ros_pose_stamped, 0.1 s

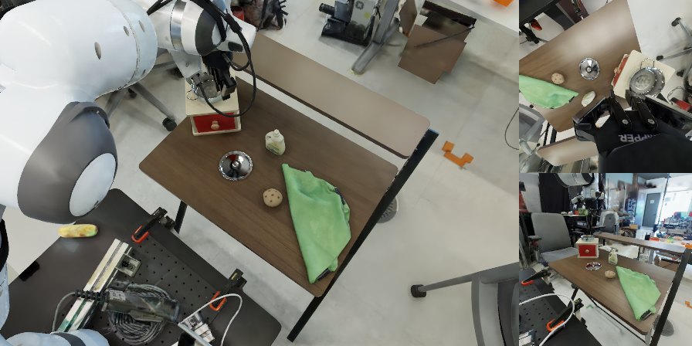R 662 198 197, -1 -2 -100, 34 94 -2, 31. Camera 265 -275 915, 35 30 -89, 65 -76 0
pose: {position: {x: 0.6622, y: 0.1977, z: 0.1971}, orientation: {x: -0.172, y: -0.985, z: 0.011, w: 0.004}}
gripper: {position: 0.0314}

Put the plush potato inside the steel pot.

pose: {position: {x: 0.6413, y: 0.1625, z: 0.1892}, orientation: {x: -0.210, y: -0.978, z: 0.001, w: 0.001}}
gripper: {position: 0.0316}
